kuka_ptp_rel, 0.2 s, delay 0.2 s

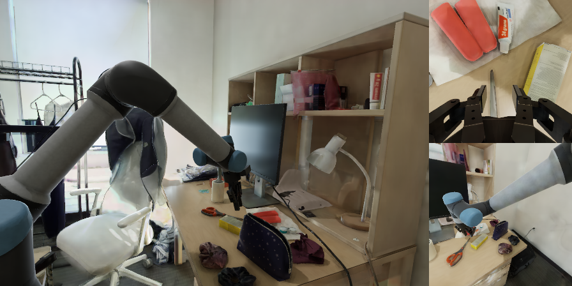R joints -172 -49 85 -133 -103 61, 705 183 74, 16 -21 -97, -80 -60 0, 37. Camera 155 -498 451, 52 84 -13, 85 -52 2

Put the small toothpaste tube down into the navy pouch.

PTP_REL {A1 -0.05, A2 0.07, A3 0.12, A4 -0.57, A5 -1.15, A6 -0.29}
